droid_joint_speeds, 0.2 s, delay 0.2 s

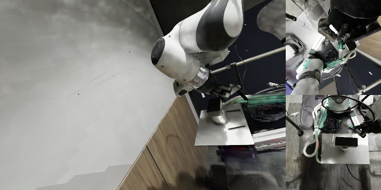R joints 33 -5 1 -148 -20 106 -5, 270 84 209, -28 -59 -76, 81 -57 15, 18. Camera 238 599 437, 60 -78 -17, -76 -48 -45

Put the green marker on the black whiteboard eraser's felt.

[-0.22, 0.31, -0.25, 0.42, 0.27, -0.14, 0.01, 1.00]
